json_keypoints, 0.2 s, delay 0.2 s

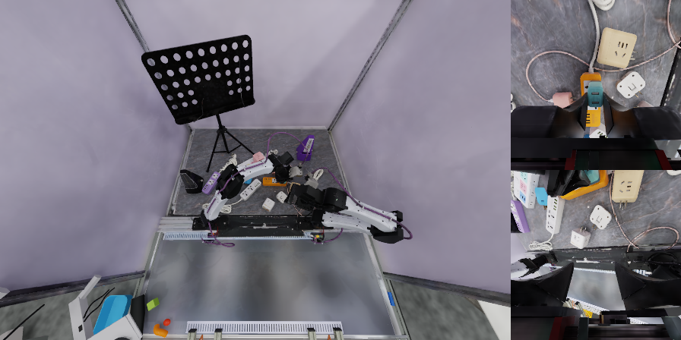R 77 -158 172, 42 28 -86, -20 -90 -39, 87. L 253 -135 73, -2 -50 -86, -100 4 0, 26. Camera -151 35 941, 48 0 -88, 0 -100 -1
{"right": {"points": [26.6, -191.5, 275.9, 88.3, -110.3, 193.0, 66.6, -206.6, 151.7]}, "left": {"points": [255.8, -74.8, 176.9, 230.3, -134.0, 73.0, 276.7, -136.0, 73.2]}}

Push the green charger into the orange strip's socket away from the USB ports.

{"right": {"points": [26.8, -191.4, 276.0, 88.3, -110.1, 193.0, 66.6, -206.8, 151.6]}, "left": {"points": [256.0, -73.3, 145.5, 233.1, -125.9, 38.8, 265.4, -127.3, 37.5]}}
